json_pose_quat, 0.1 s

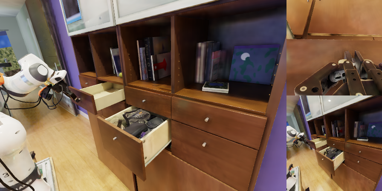R 312 316 -75, 53 7 -85, -14 99 -1, 13. Camera 166 -613 238, 55 76 -35, 79 -61 -8
{"arm": {"position": [0.312, 0.316, -0.075], "rotation": [0.275, -0.071, 0.959, 0.014], "gripper": 0.013}}

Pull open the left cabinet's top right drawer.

{"arm": {"position": [0.305, 0.315, -0.074], "rotation": [0.275, -0.074, 0.958, 0.018], "gripper": 0.000}}
